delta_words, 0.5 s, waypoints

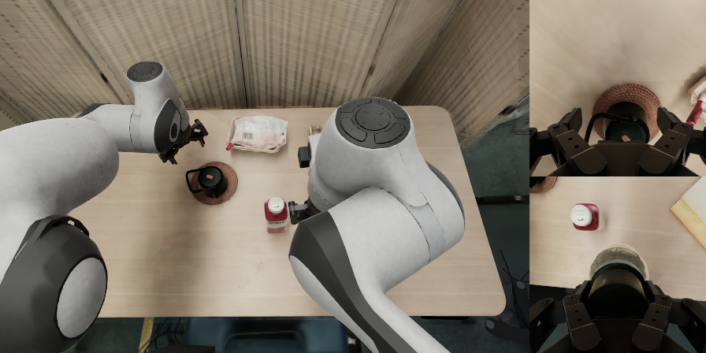R 96 569 170, 0 100 0, 99 0 11, 61. L -244 764 435, 0 100 1, 79 0 62, 85. Camera 901, -2 91 42, 100 3 0

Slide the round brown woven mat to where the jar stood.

R right 0 close 40 L right 3 down 18 away 20 ccw 2
